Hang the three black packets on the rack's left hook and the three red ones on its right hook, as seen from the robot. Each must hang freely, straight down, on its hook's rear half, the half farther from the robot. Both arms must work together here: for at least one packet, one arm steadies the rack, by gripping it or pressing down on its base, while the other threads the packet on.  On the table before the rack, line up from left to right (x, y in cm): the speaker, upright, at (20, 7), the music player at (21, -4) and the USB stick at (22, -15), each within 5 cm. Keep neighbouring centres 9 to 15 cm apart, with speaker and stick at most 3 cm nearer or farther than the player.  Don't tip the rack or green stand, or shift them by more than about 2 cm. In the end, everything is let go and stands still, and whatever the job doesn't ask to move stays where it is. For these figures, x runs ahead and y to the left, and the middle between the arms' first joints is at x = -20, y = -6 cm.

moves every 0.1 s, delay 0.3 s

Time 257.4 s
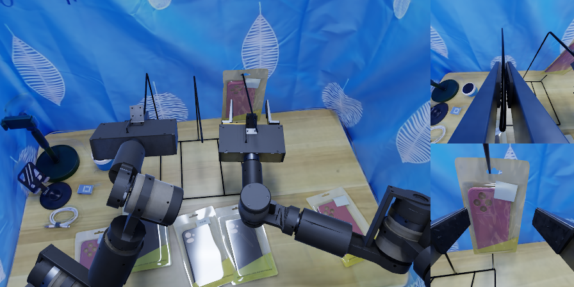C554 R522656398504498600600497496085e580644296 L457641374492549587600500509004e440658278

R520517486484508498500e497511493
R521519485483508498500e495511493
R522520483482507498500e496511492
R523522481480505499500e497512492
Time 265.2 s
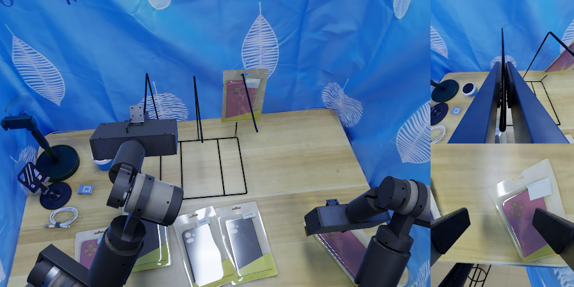C554 R569699327493598516599505513085e570673270 L457641374492549587600500509004e440658278

R500506499
R501512498
R501514497500499500500e515510492
R501514497e519511493
R502514497500498500500
R501510498
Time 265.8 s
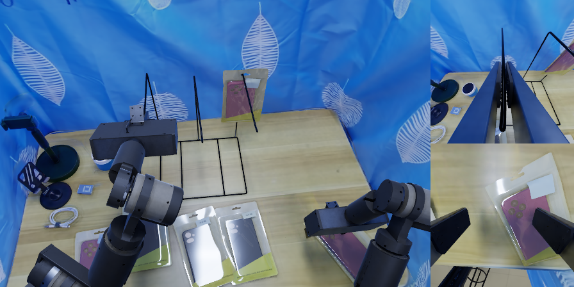C554 R569702327493598517599505513085e571674268 L457641374492549587600500509004e440658278

R500510499
R500511500e513506495
R495508504e514503501
R492504508
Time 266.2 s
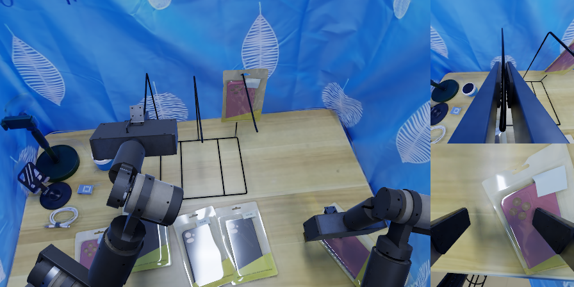C554 R569706326492598517599505514085e575678265 L457641374492549587600500509004e440658278

R493502507
R492500507
R490500509e504496508
R489500510e506496509
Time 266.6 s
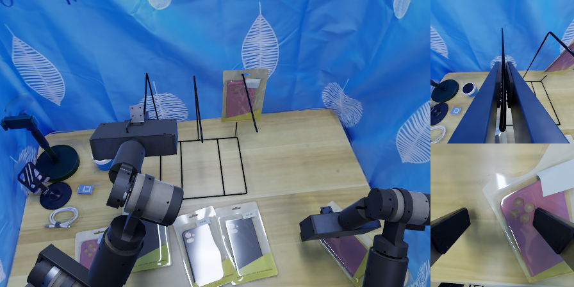C554 R568710328493598517599505514085e578678265 L457641374492549587600500509004e440658278

R490500510
R490500509
R494500505
R494500505e505497506
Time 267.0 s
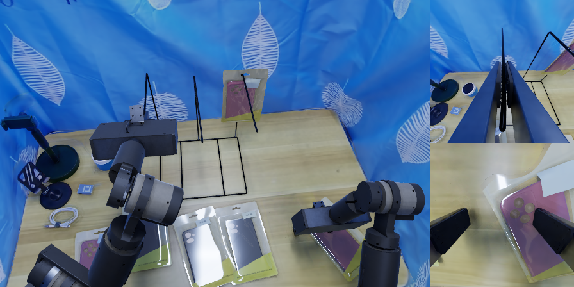C554 R564710331493598517599505514085e578677268 L457641374492549587600500509004e440658278

R492500507e506496508
R492500508
R492499507
R493500506
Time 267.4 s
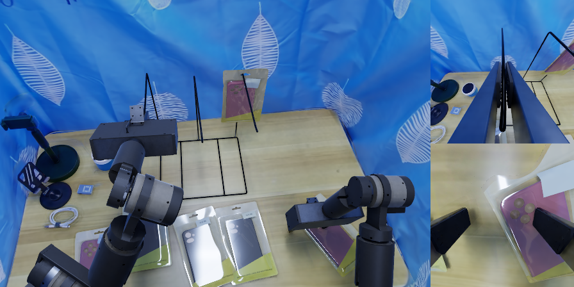C554 R560710334492598517599505514085e578675270 L457641374492549587600500509004e440658278

R494500506
R494500505e504497506
R496500504e506498505
R499494502
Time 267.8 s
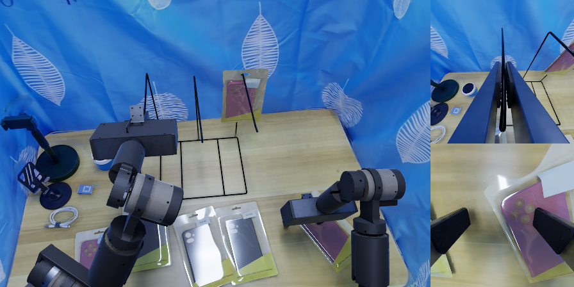C554 R557710337493598517599505514085e578674272 L457641374492549587600500509004e440658278

R500488500
R500486500
R500486500
R500491500
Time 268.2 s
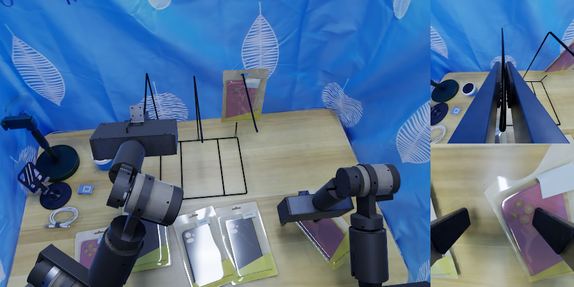C554 R556708338492598516599505514085e578673274 L457641374492549587600500509004e440658278

R500496500e506498504
Re506499503
hold
hold
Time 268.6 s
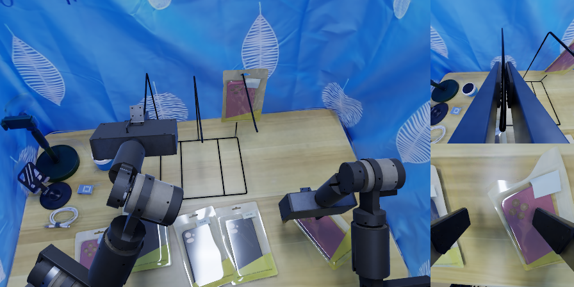C554 R556704338492598517599505514085e578671276 L457641374492549587600500509004e440658278

hold
R501500500500499500500e500500501
R503498501500496499500e499500500
R507496501501492499500e498500500
R511494501502490500500e498501499
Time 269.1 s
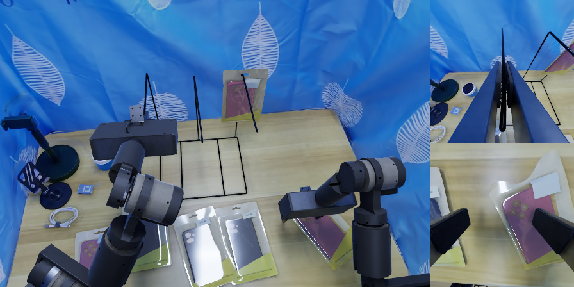C554 R556703338492598517599505514085e579671277 L457641374492549587600500509004e440658278

R513494500501488499500e498500500
R515494500501487499500e497500500
R516494499502487499500e497500499
R515495498502487499500e497501499
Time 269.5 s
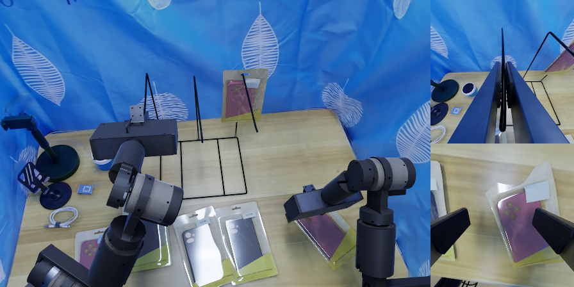C554 R559701339491598517596503528085e579671277 L457641374492549587600500509004e440658278

R514496497501488499500e498500500
R513497497501490499500e498500500
R510498498501492499500e498500500
R506499498500496500500e499500500
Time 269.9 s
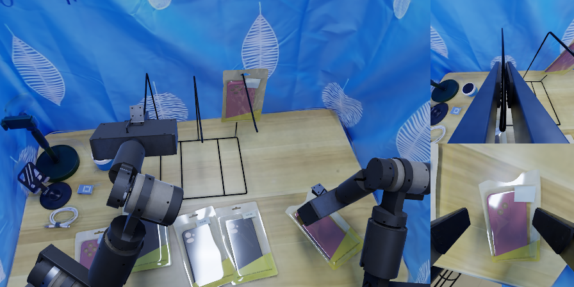C554 R565699338490598518588501547085e578671277 L457641374492549587600500509004e440658278

R502500499e500500500
hold
hold
hold
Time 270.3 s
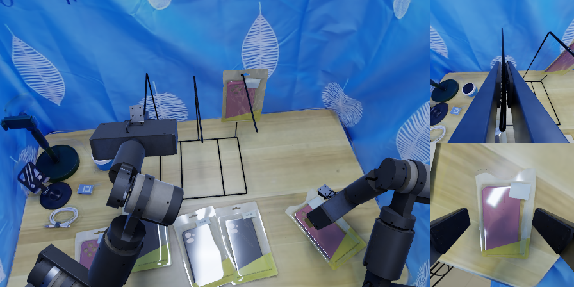C554 R569698338489598518584500555085e577671277 L457641374492549587600500509004e440658278

hold
R499506501
R499511502
R498513502
R498514502
R498514502500501500500e509506494
R498509501e512505497
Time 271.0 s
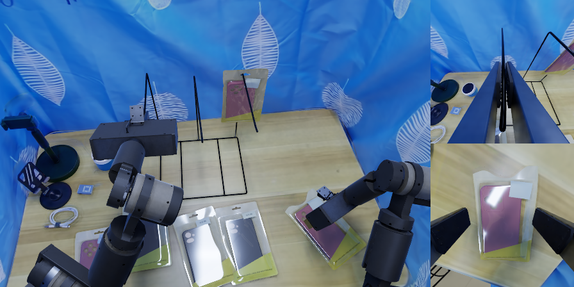C554 R569701338489598517584500555085e577672275 L457641374492549587600500509004e440658278

R501510500
R500513500
R500514500
R500510500
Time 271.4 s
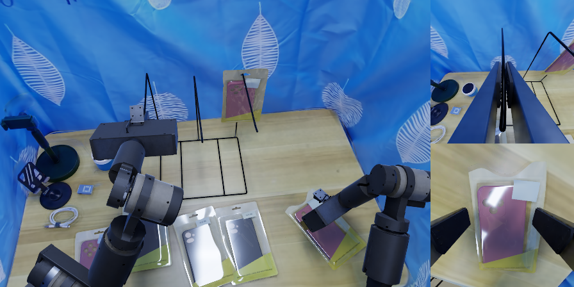C554 R568706338488598518584500554085e579674273 L457641374492549587600500509004e440658278

R500506500
R500505500e507503498
R500503500500500500493e507502499
R500501500500500499493
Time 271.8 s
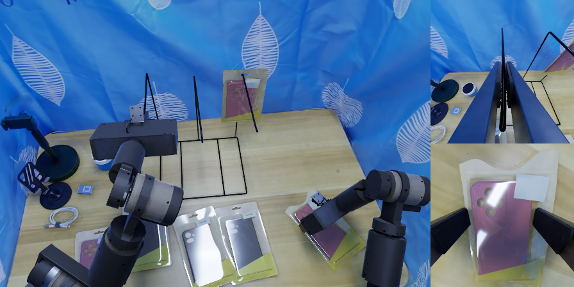C554 R568710339489598518584500554085e580675271 L457641374492549587600500509004e440658278

R500500500500500500486
R500500500500500500486
R500500500500500500486
R500500500500500500493
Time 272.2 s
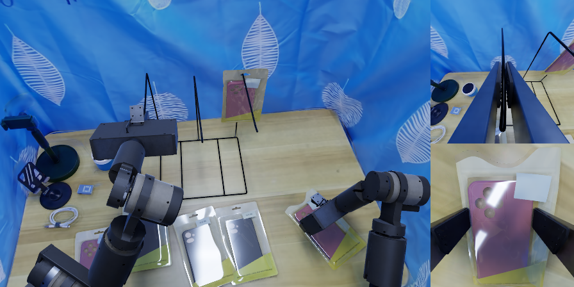C554 R568711339489598518584500554079e581676271 L457641374492549587600500509004e440658278

R500500500500500500493
R500494500500500500493
R500488500
R500486500
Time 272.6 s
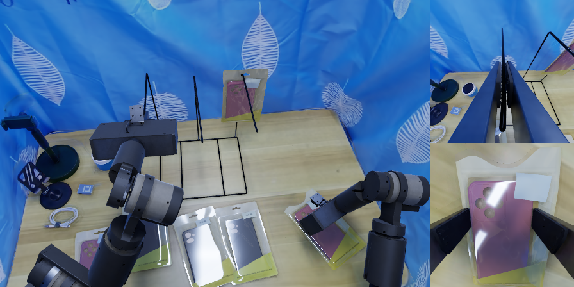C554 R567711339489598518584500554078e581676271 L457641374492549587600500509004e440658278

R500486500
R500486500
R500485501
R500485501
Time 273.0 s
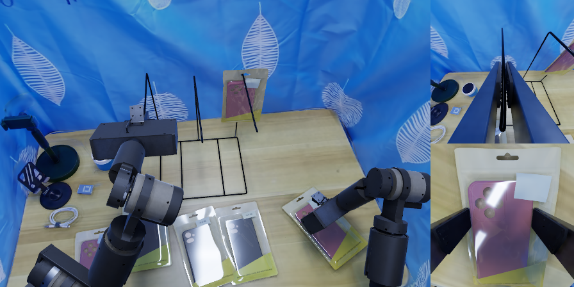C554 R567708338489598517584500554078e581674273 L457641374492549587600500509004e440658278

R500489500e507496507
R500495500e507499504
hold
hold
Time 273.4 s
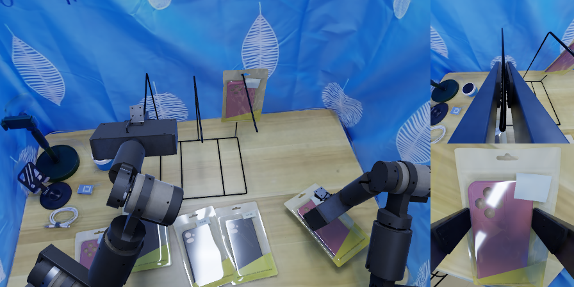C554 R568702338489598517584500554078e581672276 L457641374492549587600500509004e440658278

hold
R499499501e500500500
R497496502501500500490e500499501
R493493504502501499490e499498502
R489491506503502499490e498496504
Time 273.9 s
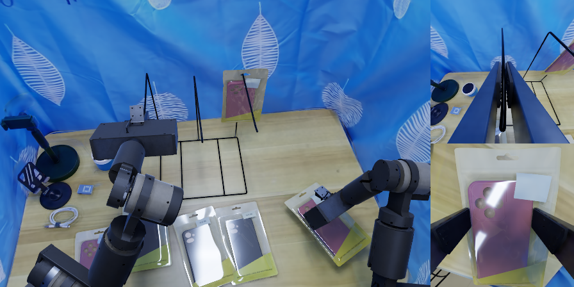C554 R568701338489598517584500553078e583672277 L457641374492549587600500509004e440658278

R486488507504502499490e498495505
R483484508505503499490e498493507
R480482509506504498490e497492508
R478480509507504498490e497490509
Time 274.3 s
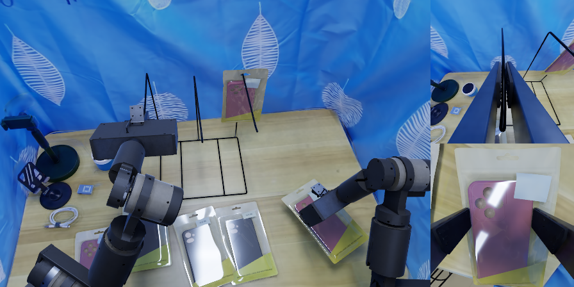C554 R564698340490597520586498552078e582671278 L457641374492549587600500509004e440658278

R476478509508504498490e497489510
R474476508509504498490e497488510
R473475507510504499490e497487511
R473475506511505499490e498486511
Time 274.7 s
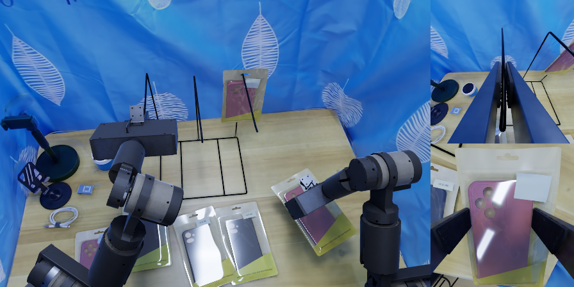C554 R556690343494595530589491545078e581667281 L457641374492549587600500509004e440658278

R473475505512505499490e498485511
R473474504513505499490e498484512
R473475502513505500490e498483512
R474476500514505501490e499483512
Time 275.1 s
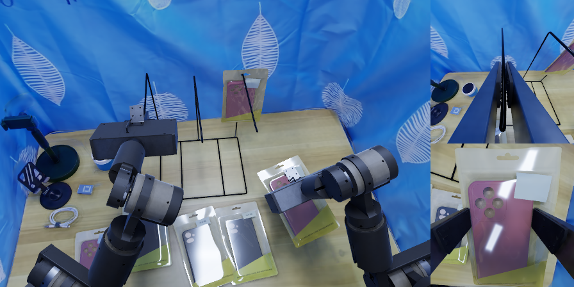C554 R544680346499590544592484536078e580662286 L457641374492549587600500509004e440658278

R476477500515505501490e500482511
R477479499516504502490e500481511
R479481498516504503490e501481511
R482482498516503503490e501480511
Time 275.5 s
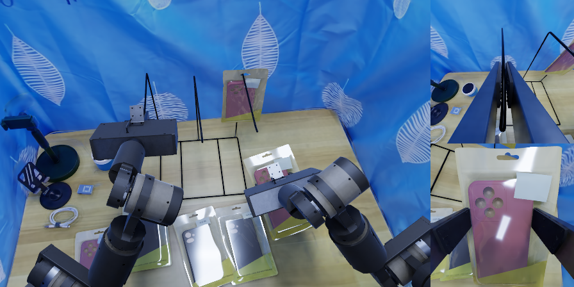C554 R533670346502579561595479524077e580655291 L457641374492549587600500509004e440658278

R484483498516502503490e501479511
R487486498516502504490e501479510
R490487499516502504490e501478510
R492488499516501504490e501478509
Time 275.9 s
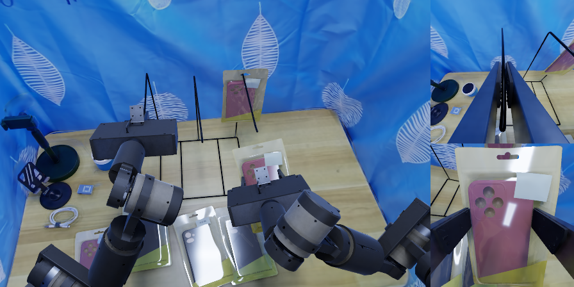C554 R525662345503563578597480512077e580646295 L457641374492549587600500509004e440658278

R494489500515500505490e502478508
R496490501514499505490e502478508
R498491503513499504490e502479507
R500492504513498504490e502479506
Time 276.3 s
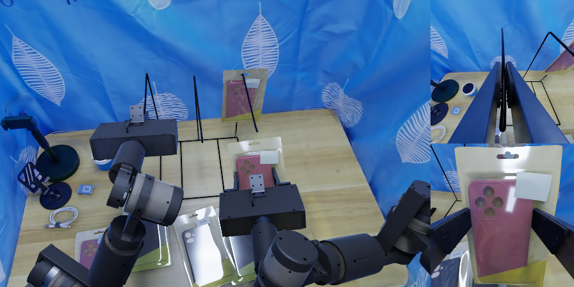C554 R521657344502543590599485505077e581637299 L457641374492549587600500509004e440658278

R501492504512498504490e502480505
R503492504510498504490e501481504
R503493504509498504490e502482503
R504494505509498503490e501484503
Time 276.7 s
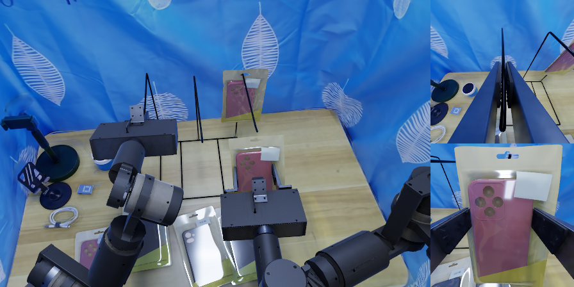C554 R521654346498525597600492504077e581628302 L457641374492549587600500509004e440658278

R504494505508498502490e501486502
R504494504506498502490e501488502
R502496503504498502490e501490501
R502497503503499501490e501493501
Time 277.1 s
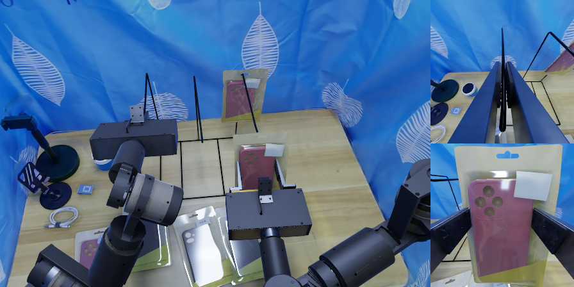C554 R522651347494511599600498506077e582622303 L457641374492549587600500509004e440658278

R501498501e501497500
Re501499500
hold
hold
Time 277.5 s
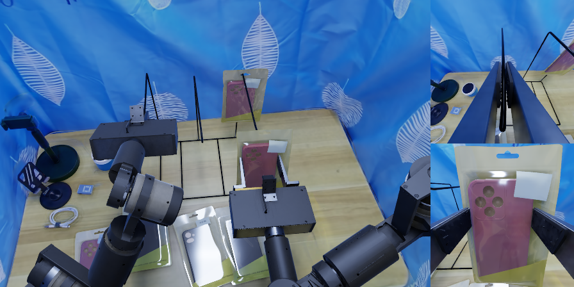C554 R523649349492506600600500508077e582618304 L457641374492549587600500509004e440658278

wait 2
R499502502
R498503503
R498503503
R498503503
R499503502e505511500
R499503502e506512500
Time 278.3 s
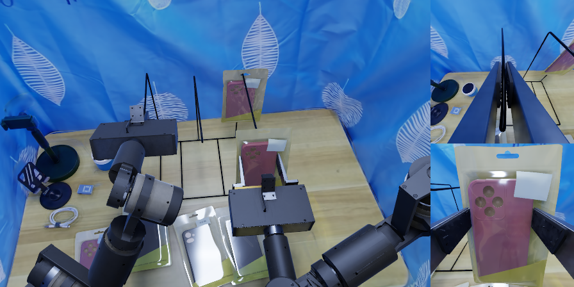C554 R523649350492505600600499508077e582618304 L457641374492549587600500509004e440658278

R499503502
R499502502
R499502502
R499502501
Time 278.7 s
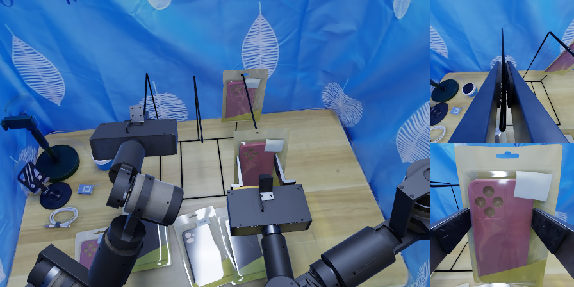C554 R522651350491505600600499509077e583621304 L457641374492549587600500509004e440658278

R499502501e505509499
R499501501e505511499
R500502502
R499502502
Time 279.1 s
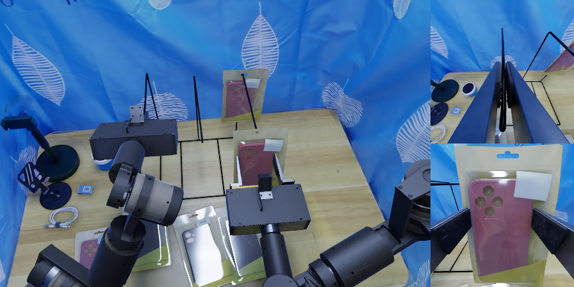C554 R522652351491505600600499509077e583622303 L457641374492549587600500509004e440658278

R499502501
R499502501
R499501502
R499501502e505509499
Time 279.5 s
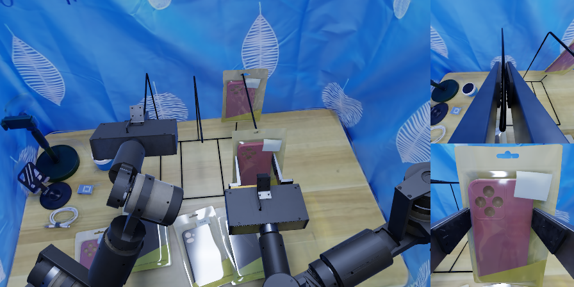C554 R521652352492505600600499509077e584625303 L457641374492549587600500509004e440658278

Re505511499
hold
hold
hold
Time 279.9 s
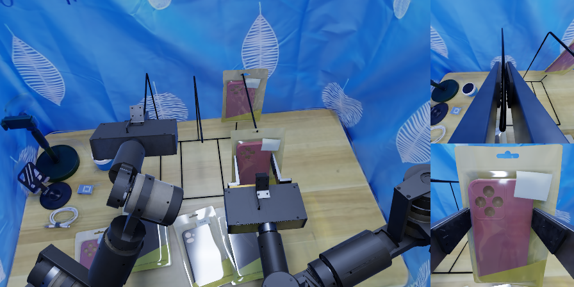C554 R521653352492505600600499508077e584627303 L457641374492549587600500509004e440658278

hold
R500502501
R500504502
R500505502
R500503502
R500502502
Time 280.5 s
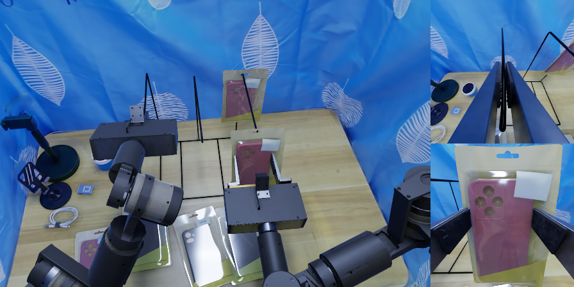C554 R521653353491505600600499509077e585628303 L457641374492549587600500509004e440658278

R500502503e505509498
R500502503e505511498
R500502503
R500502502
